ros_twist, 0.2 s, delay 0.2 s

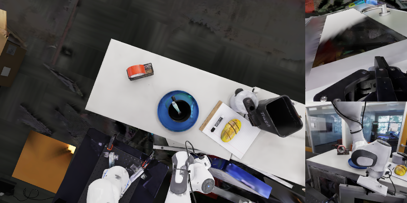R 316 -314 -71, 7 17 -98, -10 98 17, 0. Camera 487 -8 1003, 4 2 -100, 44 -90 0

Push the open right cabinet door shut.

twist: {linear: {x: 0.050, y: 0.011, z: -0.003}, angular: {x: 0.00, y: -0.09, z: 0.00}}
gripper: {position: 0.000}
